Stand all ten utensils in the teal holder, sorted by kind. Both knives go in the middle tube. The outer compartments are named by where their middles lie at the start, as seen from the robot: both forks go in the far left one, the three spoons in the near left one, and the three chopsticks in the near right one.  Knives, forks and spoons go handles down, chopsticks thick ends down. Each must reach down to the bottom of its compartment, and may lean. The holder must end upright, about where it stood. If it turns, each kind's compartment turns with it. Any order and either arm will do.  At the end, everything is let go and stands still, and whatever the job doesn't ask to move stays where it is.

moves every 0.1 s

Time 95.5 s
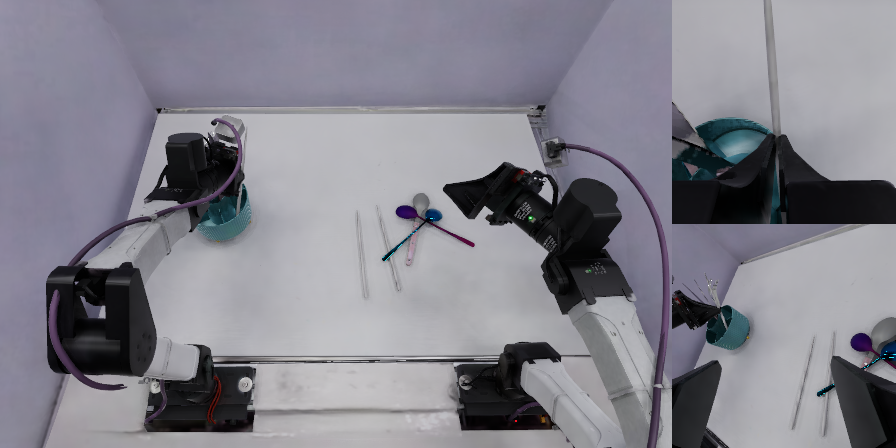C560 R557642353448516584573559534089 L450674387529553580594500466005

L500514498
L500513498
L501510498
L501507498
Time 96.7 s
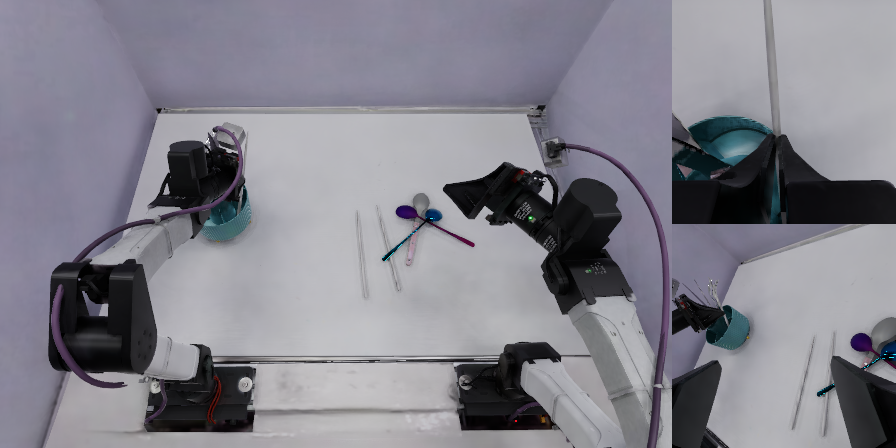C560 R557642353448516584573559534089 L449678386530551580594500465005

hold
hold
L500500499500499500532
L500500499500499500532
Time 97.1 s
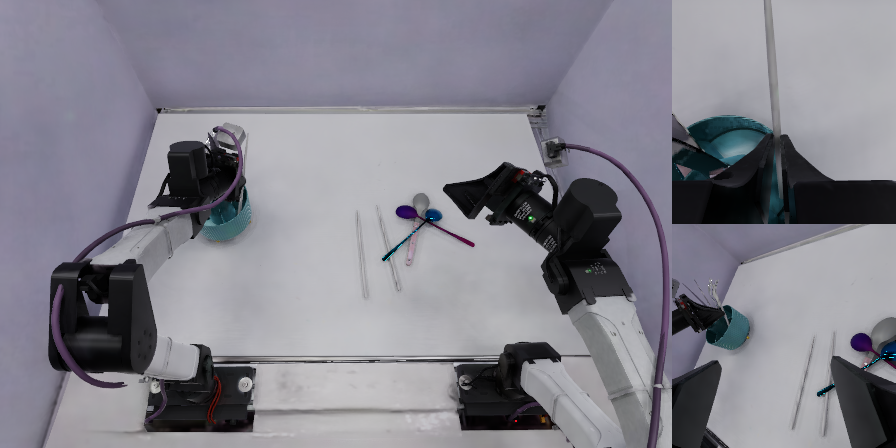C560 R557642353448516584573559534089 L450678386530552580594500465008

L499500499500499500528
L498499500
L498498501
L499498501
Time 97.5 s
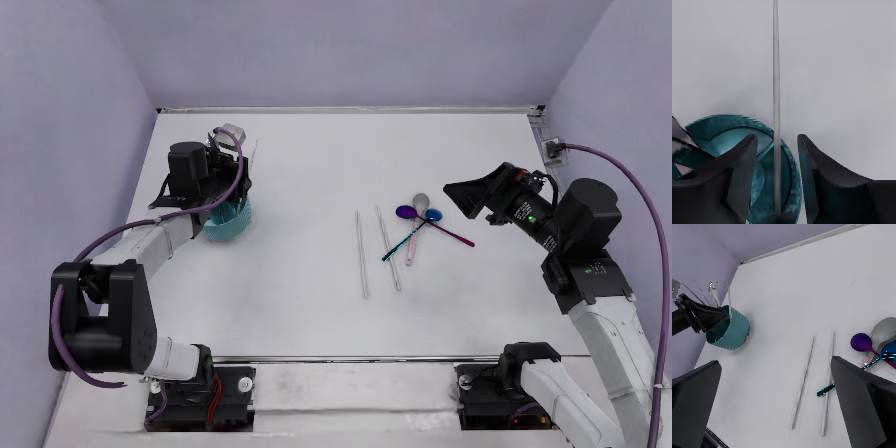C560 R557642353448516584573559534089 L450678386530552580594500465036

L499498501
L501487494499499500500
L502476486497498500500
L514480482492496501500
L526486481487495502500
L538500484483494502500
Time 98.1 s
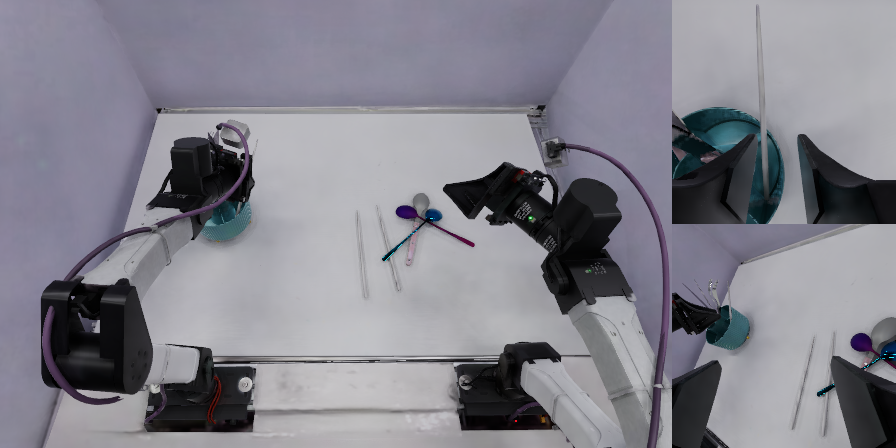C560 R557642353448516584573559534089 L455673382529555578594500465036

L538514483479492503500
L533524483476489504500
L530527484475488504500
L530524484476487505500
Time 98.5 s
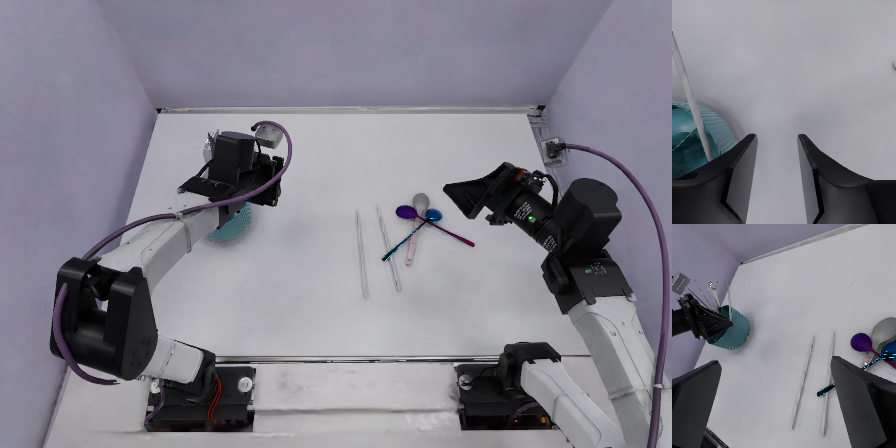C560 R557642353448516584573559534089 L468678378525569568595496469036

L530521484477487505500
L531520483477487505500
L531520482477488505500
L531521481477488506500
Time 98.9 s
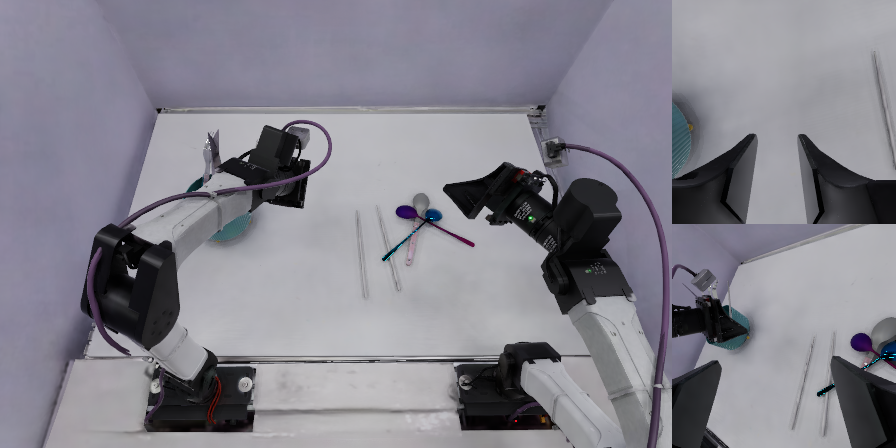C560 R557642353448516584573559534089 L480683375519581555597494477036

L531521479477488506500
L531521479477488506500
L530520478477488507500
L529520477477488507500
